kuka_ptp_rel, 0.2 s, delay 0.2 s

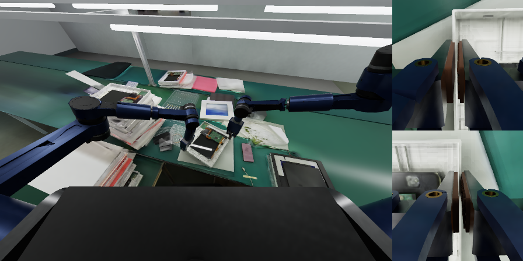R joints -13 58 -82 -94 -66 -80, 487 -246 55, 3 -1 -100, -58 -81 -1, 2. L joints 6 92 -60 103 -79 47, 396 81 50, 16 19 -97, 81 -58 2, 2. Torso joints 46. Base. Camera 21 -1 721, 63 1 -78, 0 -100 -1

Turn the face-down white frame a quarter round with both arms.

R: PTP_REL {A1 0.47, A2 1.56, A3 3.25, A4 1.08, A5 -0.06, A6 -5.68}
R: GRIP(0.0)
L: PTP_REL {A1 -0.29, A2 1.94, A3 1.73, A4 -1.01, A5 -1.11, A6 -3.79}
L: GRIP(0.0)
